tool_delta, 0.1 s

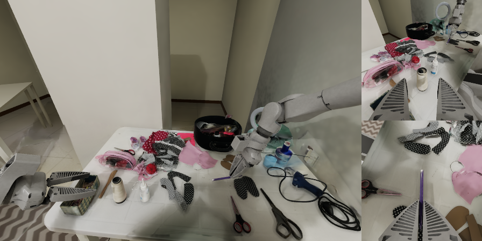R 250 556 467, -33 94 -5, -17 0 99, 7. L -318 445 332, 63 57 52, 64 0 -77, 79. Base. Camera 616, 1 49 87, 100 -1 0

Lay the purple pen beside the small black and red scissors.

R511490504505500484493 L500500500500500500501 B500500500
